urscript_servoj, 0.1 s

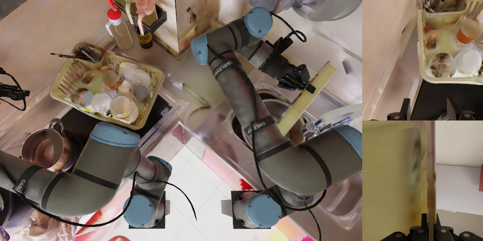R joints -65 -102 -75 -167 60 77, 374 -353 455, -53 -82 -22, -5 -23 97, 8. L joints -21 -98 -79 -92 66 90, 425 658 375, 39 -16 -91, -38 -93 0, 49. Camera 32 32 1218, 30 4 -95, 0 -100 -4
servoj([-1.1395, -1.7842, -1.3055, -2.9195, 1.0476, 1.3438]) # right
rq_move(233) # right
servoj([-0.3739, -1.7129, -1.3808, -1.6101, 1.1604, 1.5795]) # left
rq_move(114) # left

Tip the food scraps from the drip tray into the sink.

servoj([-1.1209, -1.8374, -1.2810, -2.9609, 1.0523, 1.3693]) # right
rq_move(254) # right
